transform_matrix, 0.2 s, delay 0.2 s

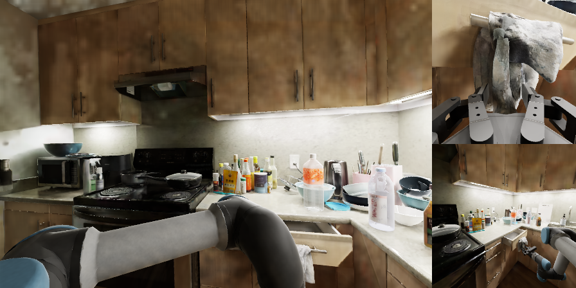R 688 -308 -168, 95 -27 -13, -24 -95 21, 47. Camera -70 -312 368, 93 38 0, 38 -93 -2
matrix: 0.183 -0.242 0.953 0.688 0.164 -0.948 -0.272 -0.308 0.969 0.206 -0.134 -0.168; gripper: 0.047

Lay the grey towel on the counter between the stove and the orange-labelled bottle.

matrix: 0.184 -0.242 0.953 0.688 0.162 -0.949 -0.272 -0.308 0.969 0.204 -0.136 -0.168; gripper: 0.014
